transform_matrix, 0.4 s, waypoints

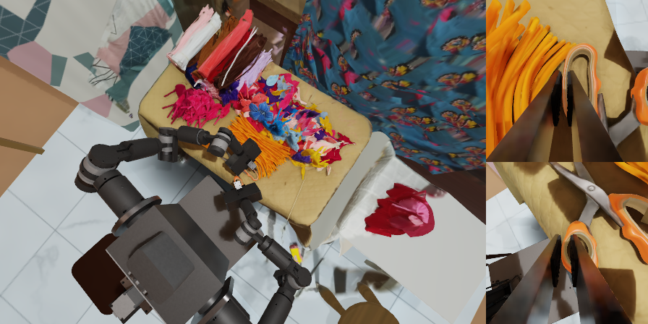R 296 66 20, 16 57 -81, 91 -40 -9, 9. L 406 59 20, 4 -52 -85, -100 -4 -2, 5. Camera 279 -21 1152, 10 12 -99, 73 -69 -1
right matrix: 0.374 0.913 0.161 0.296 0.724 -0.396 0.565 0.066 0.580 -0.094 -0.809 0.020; gripper: 0.009
left matrix: 0.023 -0.999 0.035 0.406 -0.851 -0.038 -0.525 0.059 0.525 -0.018 -0.851 0.020; gripper: 0.005

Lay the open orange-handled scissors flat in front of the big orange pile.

right matrix: 0.374 0.913 0.161 0.296 0.724 -0.396 0.565 0.066 0.580 -0.095 -0.809 0.018; gripper: 0.000
left matrix: 0.026 -0.999 0.036 0.406 -0.850 -0.041 -0.525 0.058 0.526 -0.017 -0.850 0.018; gripper: 0.000
